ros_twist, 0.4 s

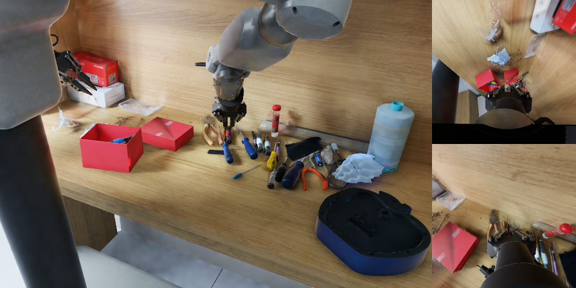R 494 -238 16, 49 23 -84, 43 -90 0, 9. L 297 80 149, 23 -73 -64, 93 -4 38, 20. Camera -392 -636 541, 77 38 -51, 44 -90 0

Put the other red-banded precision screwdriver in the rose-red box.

right_twist: {linear: {x: -0.055, y: 0.041, z: 0.183}, angular: {x: 0.13, y: -0.25, z: 0.09}}
right_gripper: {position: 0.000}
left_twist: {linear: {x: 0.000, y: 0.000, z: 0.000}, angular: {x: 0.00, y: 0.00, z: 0.00}}
left_gripper: {position: 0.020}
